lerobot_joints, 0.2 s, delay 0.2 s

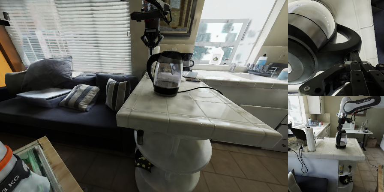R joints -16 4 15 -101 1 115 -11, 629 -16 233, 20 4 -98, -15 99 1, 0. Camera 116 -319 228, 75 51 -43, 57 -82 3
{"j1.pos": -16.5, "j2.pos": 3.7, "j3.pos": 14.6, "j4.pos": -101.3, "j5.pos": 1.4, "j6.pos": 115.2, "j7.pos": -10.8, "grip.pos": 0}

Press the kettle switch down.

{"j1.pos": -16.5, "j2.pos": 3.5, "j3.pos": 14.3, "j4.pos": -102.3, "j5.pos": 0.6, "j6.pos": 116.6, "j7.pos": -10.5, "grip.pos": 0}
